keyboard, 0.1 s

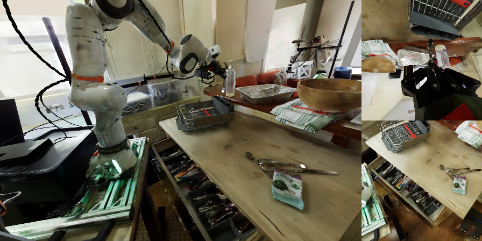R 260 152 909, 67 64 38, -43 -8 90, 9. Camera 500, -5 43 90, 99 11 0

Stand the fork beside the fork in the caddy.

> x9
